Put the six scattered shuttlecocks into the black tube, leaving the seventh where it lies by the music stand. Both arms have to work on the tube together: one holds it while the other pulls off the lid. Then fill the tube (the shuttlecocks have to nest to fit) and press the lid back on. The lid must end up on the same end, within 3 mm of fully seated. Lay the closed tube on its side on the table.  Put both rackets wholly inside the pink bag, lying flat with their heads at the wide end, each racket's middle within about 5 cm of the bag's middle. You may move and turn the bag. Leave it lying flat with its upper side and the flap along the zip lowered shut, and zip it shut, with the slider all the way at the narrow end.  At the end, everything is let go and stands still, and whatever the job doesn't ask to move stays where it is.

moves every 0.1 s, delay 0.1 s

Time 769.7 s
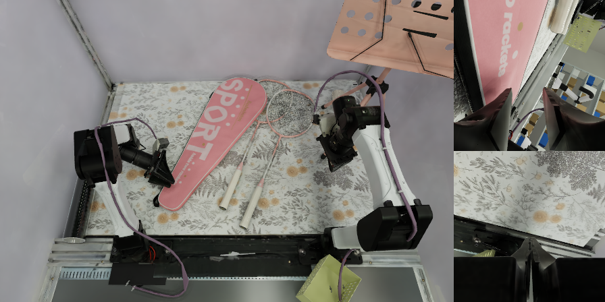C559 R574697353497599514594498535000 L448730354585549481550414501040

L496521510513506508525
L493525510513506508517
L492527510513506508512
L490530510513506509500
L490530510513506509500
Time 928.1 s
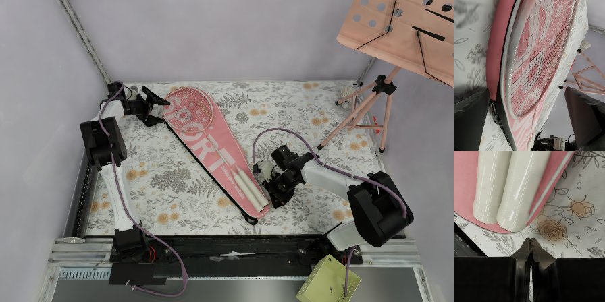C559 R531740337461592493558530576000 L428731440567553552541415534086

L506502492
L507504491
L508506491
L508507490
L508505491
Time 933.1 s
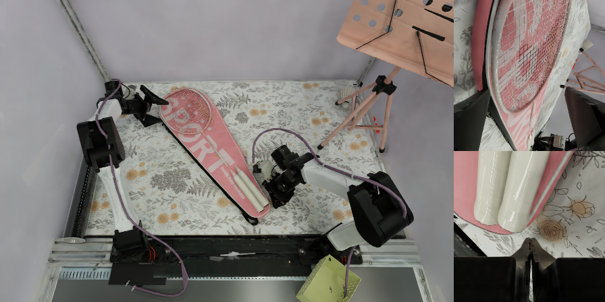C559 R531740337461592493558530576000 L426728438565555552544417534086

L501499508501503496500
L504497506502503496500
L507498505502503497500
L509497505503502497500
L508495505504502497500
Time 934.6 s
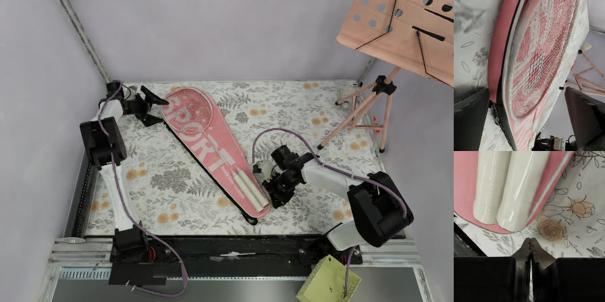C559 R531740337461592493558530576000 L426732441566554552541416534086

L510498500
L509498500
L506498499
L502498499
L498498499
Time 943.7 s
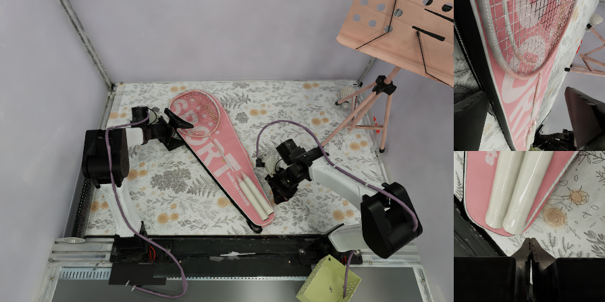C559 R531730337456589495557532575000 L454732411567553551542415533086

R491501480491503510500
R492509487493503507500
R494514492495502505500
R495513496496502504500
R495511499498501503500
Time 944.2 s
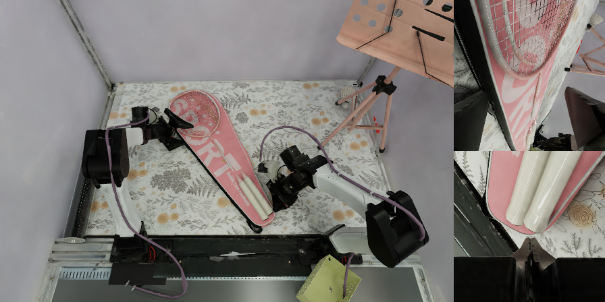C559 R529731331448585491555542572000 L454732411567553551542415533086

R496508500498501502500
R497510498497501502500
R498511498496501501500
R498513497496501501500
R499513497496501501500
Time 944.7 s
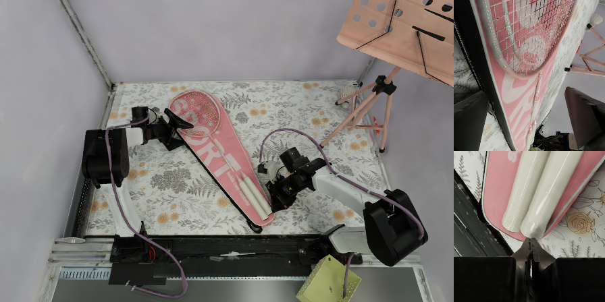C559 R528734332446584492555542572000 L454732411567553551542415533086

R500512497497501500500
R502512497497501499500
R503512496497501498500
R504512496497500497500
R504512496497500497500
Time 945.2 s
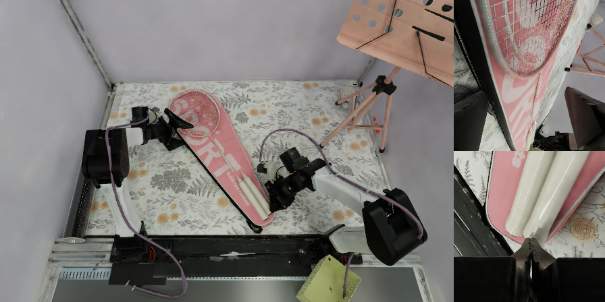C559 R527734332443582492554545572000 L454732411567553551542415533086

R505512497497500497500
R505512497497500497500
R506512497497500496500
R506512497498500496500
R506512497498500496500
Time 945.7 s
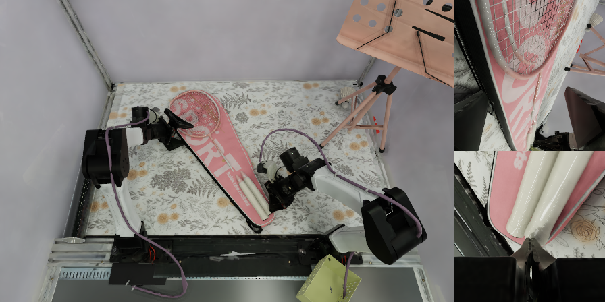C559 R526734332442581491553546571000 L454732411567553551542415533086

R506512497498500496500
R506512497498500496500
R506512497498500496500
R506512497498500496500
R506512497498500496500
R506512497498500496500 L503500497
R506512497498500495500 L506500494500501500500
R506512497498500495500 L509500491
R506512497498500496500 L512500487500502500500
R507512497498501496500 L514501484
R507512497498501495500 L515501483
R507512497498500495500 L515501483
R507512497498500495500 L516500482499501499500
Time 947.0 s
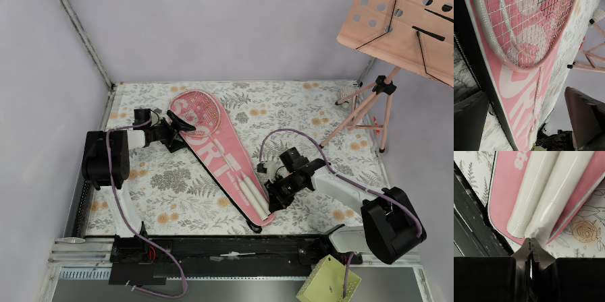C559 R526734332442581491553546571000 L457732408568553551543415531085

R508512497498500495500 L516500481
R508512497498500495500 L516501481
R508512497498500495500 L516500481
R507512497498500495500 L515500482
R507512497498500495500 L515500481
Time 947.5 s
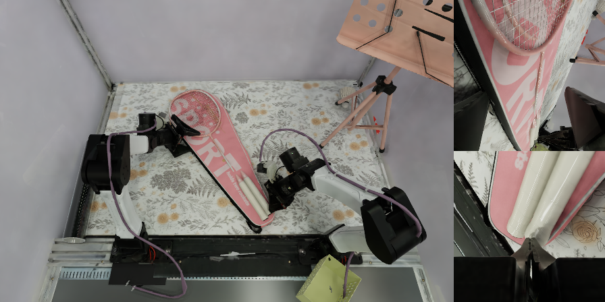C559 R526734331442581490553547571000 L461732403568553550544415530085

R507512497498500495500 L515500482
R508512497498500495500 L515500482
R508512497498500495500 L515501482
R508512497498500495500 L515500482
R508512497499500495500 L515500481
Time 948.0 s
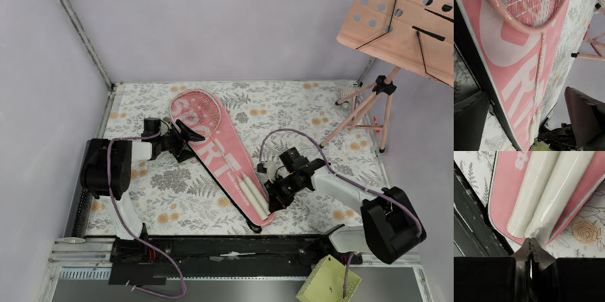C559 R526734331442581490553547571000 L466732396569553550544415530085

R508512497498500495500 L515500481
R508512497498500495500 L515500481
R508512497498500495500 L514500481
R508512497498500495500 L514500481
R508512497499500495500 L515501480
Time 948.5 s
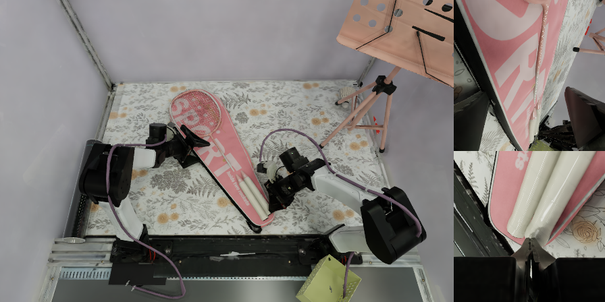C559 R526734331442581490553547571000 L471732390569553550544415530085

R508512497498500495500 L515501480
R508512497498500495500 L515501480
R508512497498500495500 L515501479
R508512497499500495500 L515501479
R508512497498500495500 L515501478
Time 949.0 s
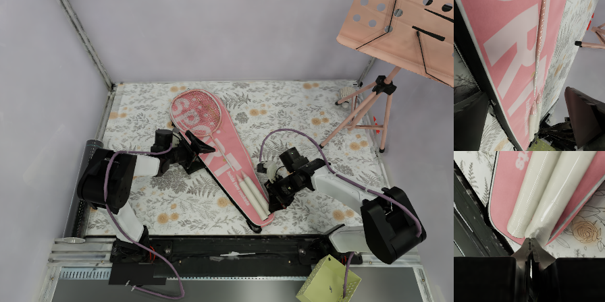C559 R526734331442581490553547571000 L477732383568553550545415529085

R508512497499500495500 L515501478498499499500
R508512497499500495500 L515501479498499499500
R508512497499500495500 L514501479497499498500
R508512497499500495500 L514501479497498498500
R508512497499500495500 L515501478497498498500
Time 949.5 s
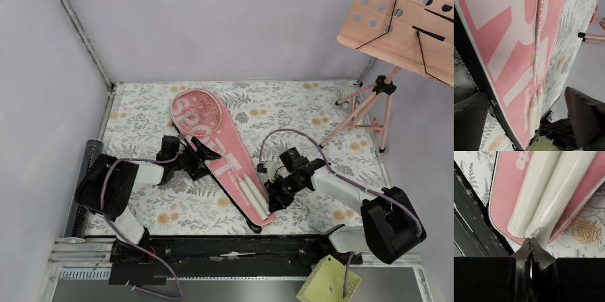C559 R526734331442581490553547571000 L482732377568553550545416529085

R508512497498500495500 L515501477498498498500
R508512497499500495500 L515501477498498498500
R508512497499500495500 L515501477498498498500
R508512497499500495500 L515501477497498498500
R508512497499500495500 L515501476497498498500
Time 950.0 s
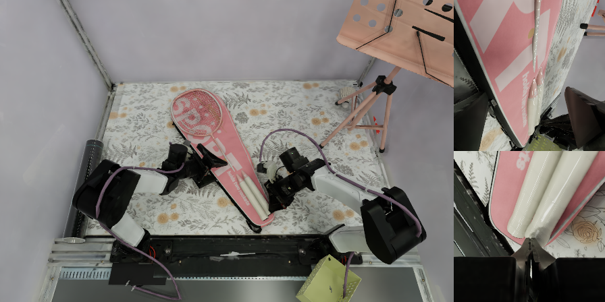C559 R526734331441581490553547571000 L487732370568553550545415528085

R508512497498500495500 L515501476497498498500
R508512497498500495500 L515501476497498498500
R508512497499500494500 L515501477497498498500
R508512497499500494500 L515501477497498498500
R508512497499500495500 L514501478498498498500
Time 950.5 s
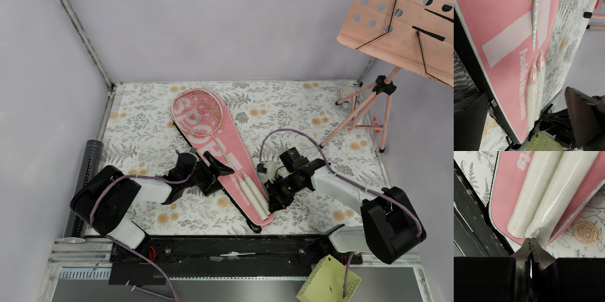C559 R526734331441580490553547571000 L493732362568554550545416529085

R508512498498501495500 L512501480498499498500
R508512498498501495500 L510501483497498498500
R508512497498500495500 L506501488497498498500
R508512497499500495500 L505501489497498498500
R508512497499500495500 L505501489497499498500
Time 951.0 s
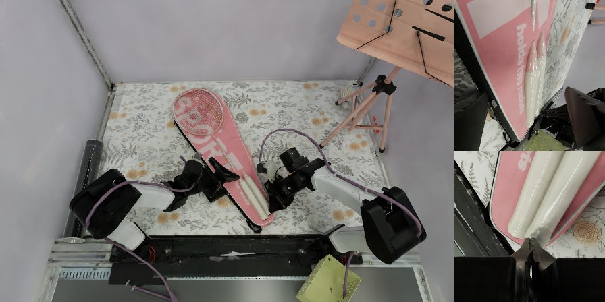C559 R526734331441580490553547571000 L498732357568553551545416528085

R508512497499500494500 L506502488497499498500
R508512497499500494500 L507501487497500498500
R508512497499500495500 L507501487497500498500
R508512498498501495500 L505502488497500498500
R508511498499501495500 L503501491497499498500
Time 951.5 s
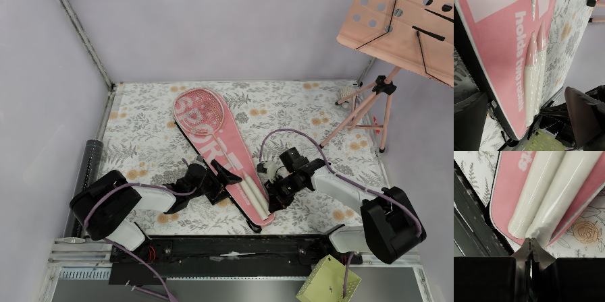C559 R526734331441580490553547571000 L500732354567554551545416528085

R508511497499500495500 L501502493497499498500
R508512497499500495500 L501501494497500498500
R508512497499500495500 L500502494497500498500
R508512497498500495500 L500501494
R508512497499500495500 L500501494
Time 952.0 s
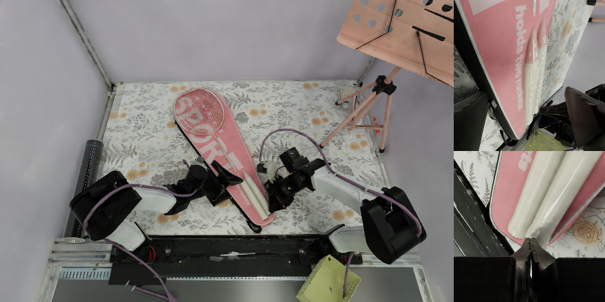C559 R526734331441580490553547571000 L500732354568553551545416529085

R508512497499500495500 L500501496
R508512497499500494500 L500501497
R508512497499500495500 L500501497
R508512497499500495500 L500501497
R508511498499500495500 L500501498
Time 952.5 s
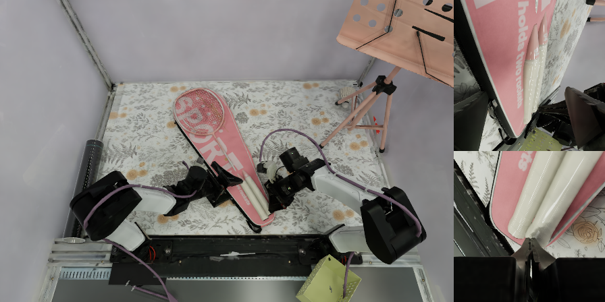C559 R526734331441580490553547571000 L500732353568553551543415531085

R508512497498500495500 L500501498
R508512497499500495500
R508512497499500495500
R508512497499500495500
R508512497499500495500
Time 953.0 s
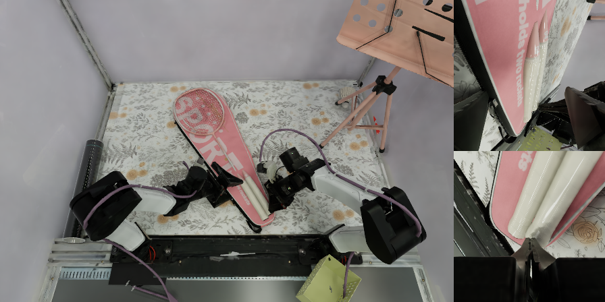C559 R526734331441580490553547571000 L501732352569553550543415531085

R508512497499500495500 L503501496
R508512497499500495500 L507501492500502501500
R508512497499500495500 L510501488
R508512497499500495500 L511501488501502501500
R508512497499500495500 L511501489
R508512497499500495500 L511501490
R508512497499500495500 L512501490
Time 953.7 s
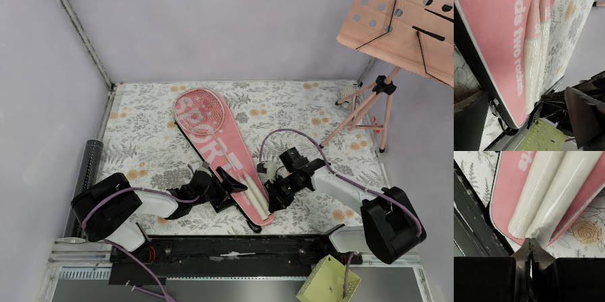C559 R526734331441580490553547571000 L505732346571553546545415528085

R508512497499500495500 L512501490500498500500
R508512497499500494500 L512501491
R508512497499500495500 L512501491500497500500
R508512497499500495500 L513501490500496500500
R508511498498501495500 L513501490500496500500
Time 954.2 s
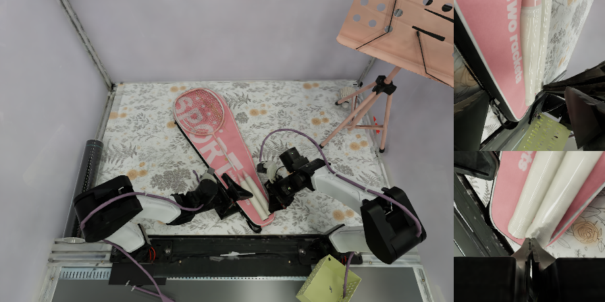C559 R526734331441580490553547571000 L509732340572553545546415527085

R508512497498500495500 L513501491500496500500
R508512497499500495500 L513501492499496500500
R508512497499500494500 L513501493499496501500
R508512497499500494500 L514501492499496501500
R508512497499500495500 L510501497500496500500
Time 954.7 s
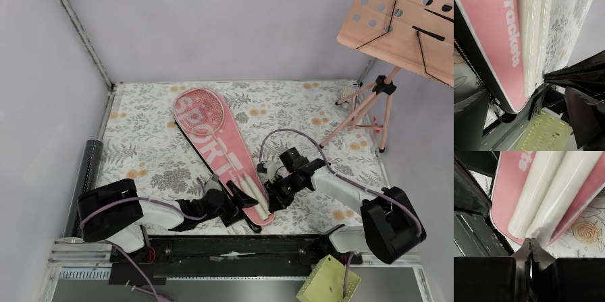C559 R526734331441580490553547571000 L514732333572553545546416527085

R508511498498501495500 L509501498500496500500
R508512498498501495500 L508501499500496500500
R508512497498500495500 L509501498500497500500
R508512497499500495500 L508501499
R508512497499500494500 L510501497
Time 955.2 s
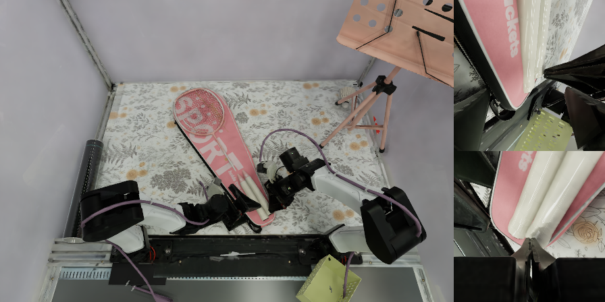C559 R526734331441580490553547571000 L515732331571553547546415527085

R508512497499500494500 L512501495
R508512497499500495500 L513501492
R508511498499501495500 L514501491
R508511498499501495500 L514501491
R508512498499500495500 L513501492497502499500
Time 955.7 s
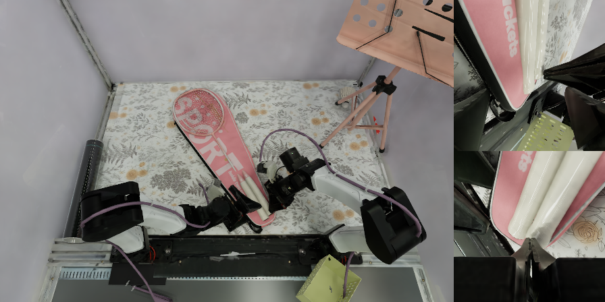C559 R526734331441580490553547571000 L515732331569553550546415526085

R508512498499500495500 L513501492496502499500
R507512498499500495500 L512501492496502499500
R507511498499500495500 L512501492496502499500
R507511498499500495500 L512501492496503499500
R507512498499500495500 L512501492497503499500
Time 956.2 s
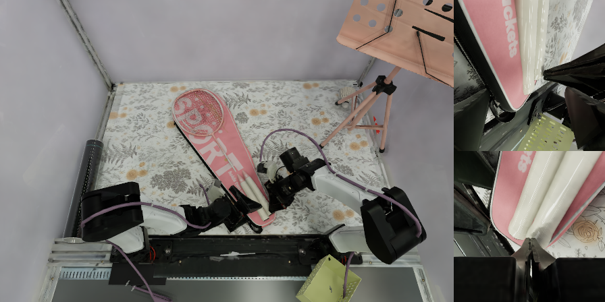C559 R526734331441580490553547570000 L515732331568553551546415527085

R507512498499500495500 L512501492497503499500
R507512498499500495500 L512501492497503499500
R508512498499500495500 L512501492497503498500
R507512498499500495500 L512501492497503498500
R507512498499500495500 L512501492496503499500
R507512498499500495500 L512501492496503498500
R507511498499500495500 L503500493497503499500
R507512498499500495500 L493498493497503498500
R507511498499500495500 L482489497497503499500
R508512498499500495500 L472480501497503499500
R508512498499500495500 L478478507
R508512498499500495500 L482467517501499497500
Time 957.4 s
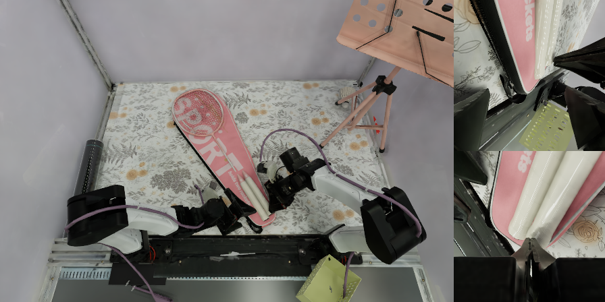C559 R526734331441580490553547570000 L509732327569557544549418529086

R507512498499500495500 L487458520503499495500
R507512498499500495500 L484449525504498494500
R507512498499500495500 L492451522506498492500
R509500499499500495500 L488444525506499492500
R511488501499500495500 L481439528506499493500
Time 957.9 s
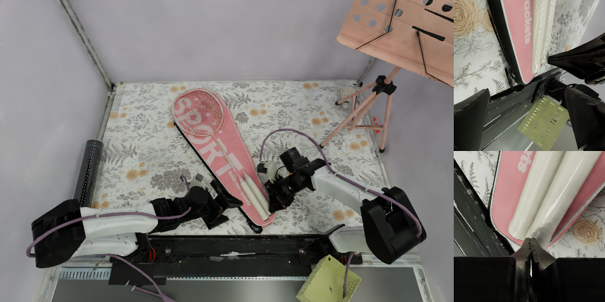C559 R526734331441580490553547570000 L498725330568561542552420532086

R511480503499500495514 L473436535506498493500
R511473507500500495507 L472438533508499492500
R507468511501500497505 L472452527507502494500
R506474508 L482467518506503496500
R505474516501499499519 L482466520507503495500
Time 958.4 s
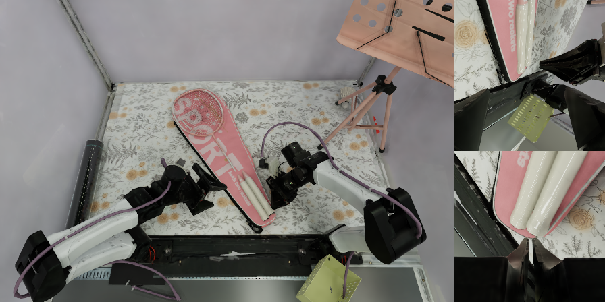C559 R528728333445583490555546570004 L485713339566560544548420536086

R504474524500499499521 L480462523509503494500
R502469535500499499516 L472456531511502493500
R501477528 L480458528513502493500
R502478524499498499521 L481460524513504494500
R503477524498498499521 L479462524513505495500
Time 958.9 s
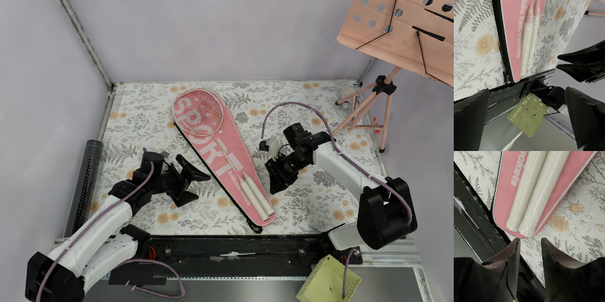C559 R528719344444583492556544570026 L474710345566562542547422540086

R503473530498498499515 L472461529513503495500
R502477527 L476464530514502496500
R503485512 L481468524514505497500
R503492498497498499500 L484471521513505498500
R503494495497499500500 L483470522514504498500
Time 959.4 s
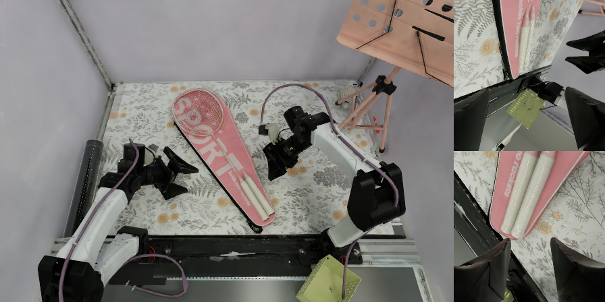C559 R528713354445583492555544571044 L464706349570560540545420541086

R502494498 L483470524515502499500
R501494500 L486473521514502499500
R501495500 L488475521514502500500
R501495501 L489476521513501500500
R500496501 L489477521514501500500
